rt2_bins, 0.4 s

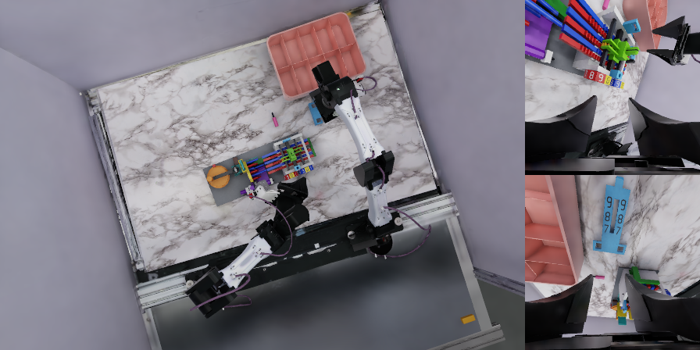R 458 -225 117, 7 -12 -99, -98 -20 -4, 60. L 233 -70 129, 77 -34 -54, 32 -52 79, 57. Camera 228 49 1462, 5 -1 -100, -29 -96 0

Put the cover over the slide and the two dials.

0 133 116 112 128 129 114 84 128 128 128 128 128 128 92
